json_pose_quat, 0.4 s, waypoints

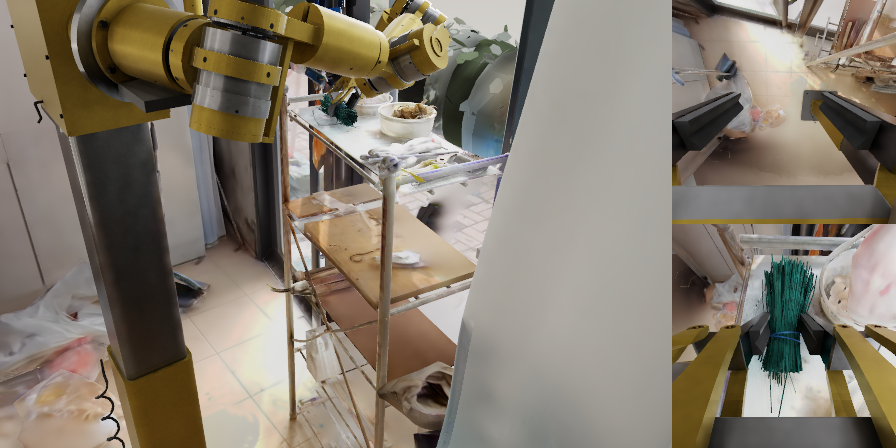R 549 59 36, 6 63 -77, 99 -10 -1, 35. L 357 488 -14, 1 1 -100, 3 -100 0, 91. Camera -294 -1094 500, 51 71 -49, 81 -58 0
{"right": {"position": [0.549, 0.059, 0.036], "rotation": [0.230, -0.701, -0.628, -0.247], "gripper": 0.035}, "left": {"position": [0.357, 0.488, -0.014], "rotation": [0.002, -1.000, -0.016, -0.005], "gripper": 0.091}}

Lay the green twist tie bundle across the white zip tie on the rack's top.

{"right": {"position": [0.547, 0.060, 0.032], "rotation": [0.228, -0.697, -0.631, -0.253], "gripper": 0.000}}
